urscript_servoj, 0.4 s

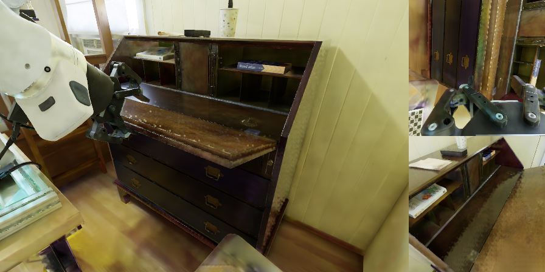R joints -85 -3 6 -151 69 121 -52, 238 -350 118, 77 15 -62, 61 11 78, 72. Camera -9 -693 285, 72 50 -47, 57 -82 1
servoj([-1.4898, -0.0504, 0.1081, -2.6430, 1.1989, 2.1147, -0.9130])
rq_move(49)

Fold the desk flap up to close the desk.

servoj([-1.4343, -0.2451, 0.1841, -2.6063, 1.1595, 2.0868, -0.6358])
rq_move(50)
